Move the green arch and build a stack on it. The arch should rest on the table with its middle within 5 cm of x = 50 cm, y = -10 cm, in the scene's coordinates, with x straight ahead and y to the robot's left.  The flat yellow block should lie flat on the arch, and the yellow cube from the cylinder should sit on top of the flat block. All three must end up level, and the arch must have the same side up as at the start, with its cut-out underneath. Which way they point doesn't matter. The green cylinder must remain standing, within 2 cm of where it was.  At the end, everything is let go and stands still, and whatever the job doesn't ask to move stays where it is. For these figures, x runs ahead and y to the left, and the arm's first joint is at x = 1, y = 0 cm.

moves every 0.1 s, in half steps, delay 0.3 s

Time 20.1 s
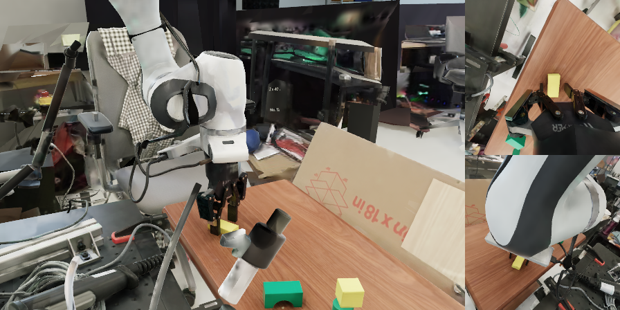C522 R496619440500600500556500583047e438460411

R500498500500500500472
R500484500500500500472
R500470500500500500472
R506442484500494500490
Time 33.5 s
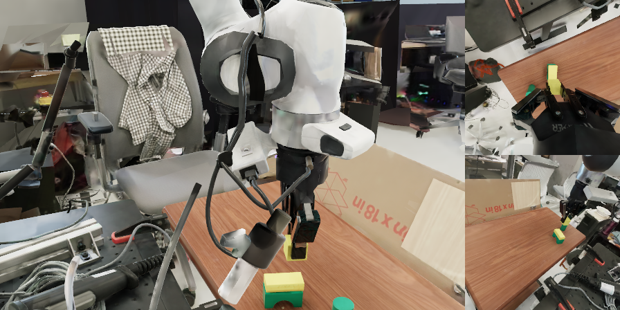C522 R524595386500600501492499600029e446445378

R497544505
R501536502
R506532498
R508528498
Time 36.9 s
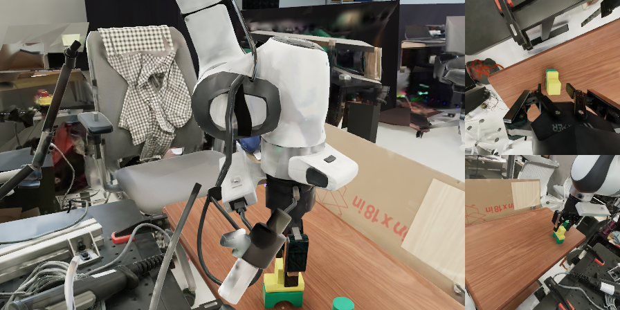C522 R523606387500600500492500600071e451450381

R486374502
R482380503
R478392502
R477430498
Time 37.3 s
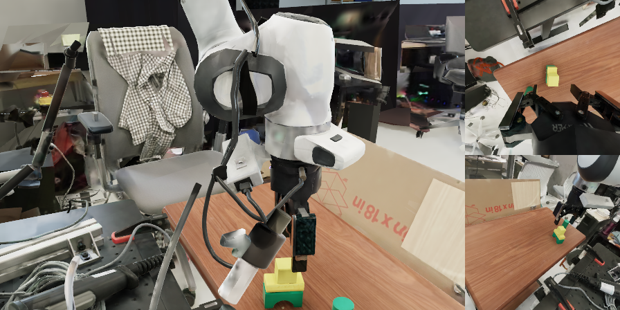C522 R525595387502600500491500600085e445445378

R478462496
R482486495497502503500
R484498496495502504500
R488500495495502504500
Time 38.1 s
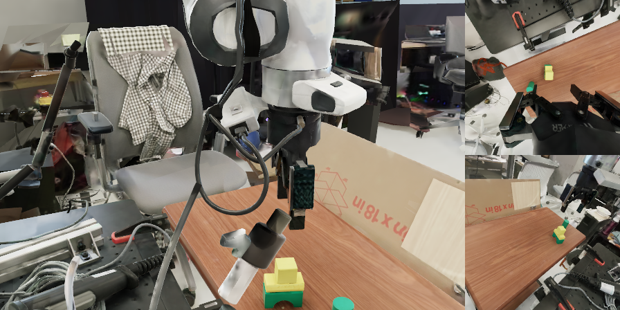C522 R522582387500600500491500600085e436438372

hold
hold
hold
hold
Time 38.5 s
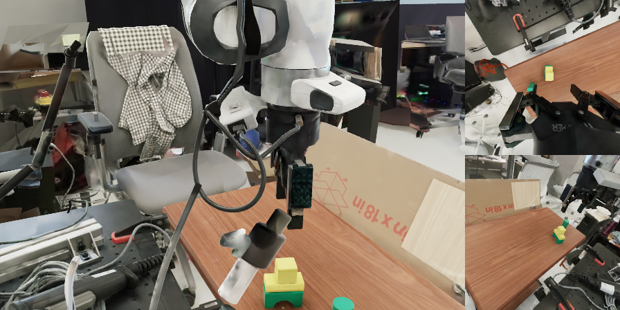C522 R522582387500600500492500600085e435438372

hold
hold
hold
hold
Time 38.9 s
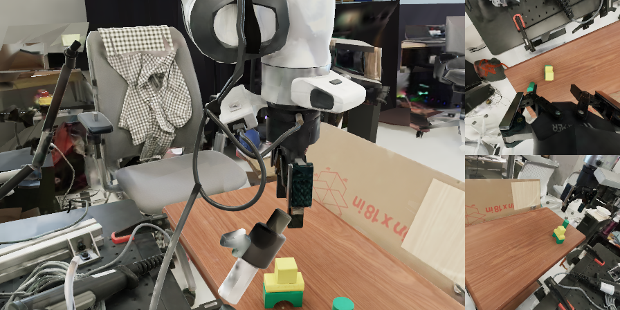C522 R522581387500600500492500600085e435438372

hold
hold
hold
hold
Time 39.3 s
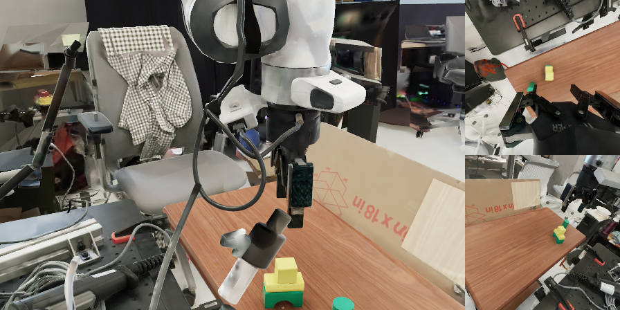C522 R522581387500600500492500600085e435438372

hold
hold
hold
hold
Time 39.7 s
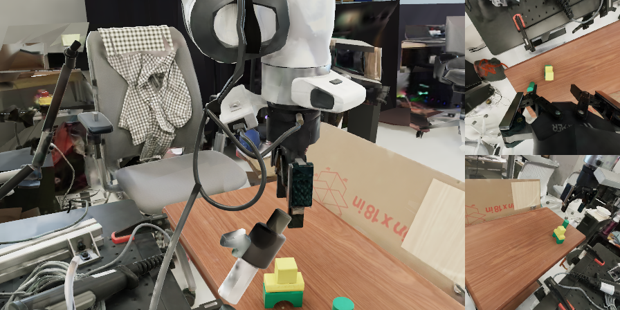C522 R522581387500600500492500600085e435438372

done
